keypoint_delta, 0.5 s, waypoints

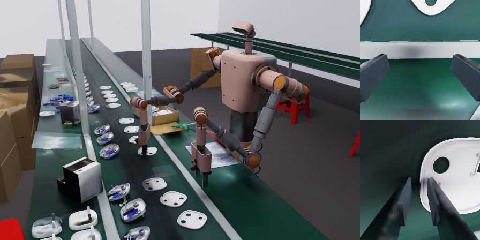R -202 841 1760, 0 100 0, 10 0 99, 20. L 95 766 1316, 2 100 0, -33 1 94, 78. Camera 843, 0 34 94, 100 0 0

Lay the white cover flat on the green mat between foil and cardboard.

R499505500502501504501500495 L502501499500500500500500500
